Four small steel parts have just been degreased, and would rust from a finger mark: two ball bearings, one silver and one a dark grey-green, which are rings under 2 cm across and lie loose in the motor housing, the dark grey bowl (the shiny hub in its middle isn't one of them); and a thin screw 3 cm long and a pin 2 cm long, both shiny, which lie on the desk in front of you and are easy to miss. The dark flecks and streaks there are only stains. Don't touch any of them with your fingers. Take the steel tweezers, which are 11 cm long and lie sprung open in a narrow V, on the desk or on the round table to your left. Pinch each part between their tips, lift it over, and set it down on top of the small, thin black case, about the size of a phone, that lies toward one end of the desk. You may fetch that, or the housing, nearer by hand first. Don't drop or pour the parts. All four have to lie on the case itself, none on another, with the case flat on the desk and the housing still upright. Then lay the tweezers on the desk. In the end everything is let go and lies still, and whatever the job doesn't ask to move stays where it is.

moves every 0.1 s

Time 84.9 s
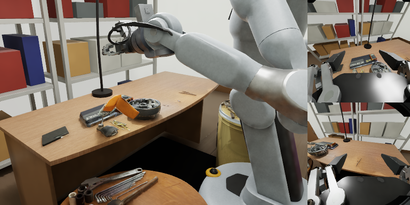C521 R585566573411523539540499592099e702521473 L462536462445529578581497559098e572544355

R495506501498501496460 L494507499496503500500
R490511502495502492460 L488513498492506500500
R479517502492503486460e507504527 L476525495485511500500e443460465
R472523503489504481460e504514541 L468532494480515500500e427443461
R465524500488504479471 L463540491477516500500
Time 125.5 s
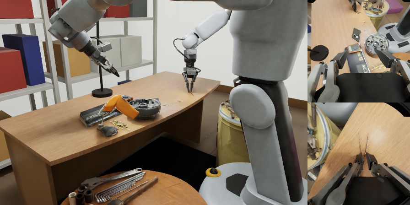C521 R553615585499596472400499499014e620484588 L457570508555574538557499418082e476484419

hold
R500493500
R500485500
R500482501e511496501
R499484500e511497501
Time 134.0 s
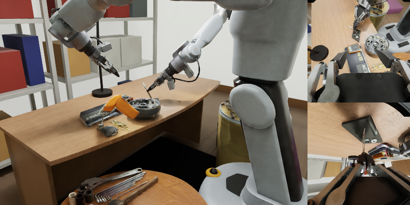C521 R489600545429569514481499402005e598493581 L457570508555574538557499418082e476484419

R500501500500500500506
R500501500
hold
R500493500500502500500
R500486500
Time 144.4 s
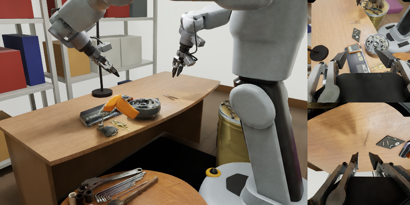C521 R527584562476594524426499433033e622494587 L457570508555574538557499418083e476484419

hold
hold
hold
hold
hold
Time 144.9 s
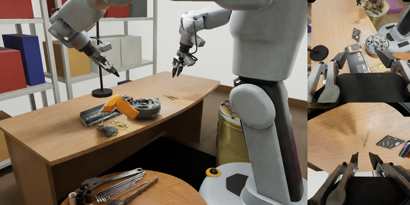C521 R528584562476594524426499433033e622494587 L457570508555574538557499418083e476484419

hold
hold
hold
hold
hold
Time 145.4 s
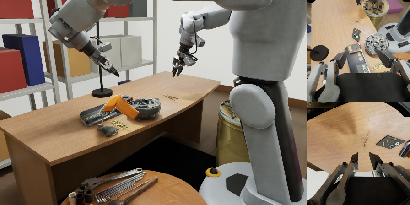C521 R527584562476594524426499433033e622494587 L457570508555574538557499418083e476484419

hold
hold
hold
hold
hold
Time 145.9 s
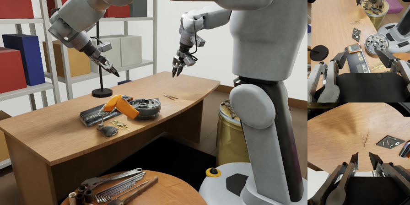C521 R527584562476594524426499433033e622494587 L457570508555574538557499418083e476484419

done
